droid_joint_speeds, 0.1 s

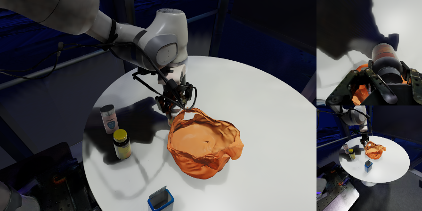R joints -8 19 11 -116 -16 132 103, 592 -11 57, 0 -18 -98, 100 1 0, 57. Camera 268 -398 617, 37 58 -72, 84 -54 0

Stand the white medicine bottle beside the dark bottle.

[-0.07, -0.37, 0.08, 0.04, 0.23, -0.37, -0.21, 0.81]
